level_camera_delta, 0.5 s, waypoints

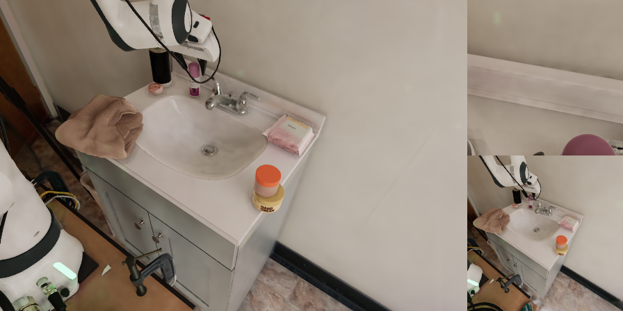R -97 432 837, 17 89 43, 92 1 -38, 60. Camera 534, 5 70 71, 100 -7 0

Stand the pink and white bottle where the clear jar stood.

R498500503501500499499
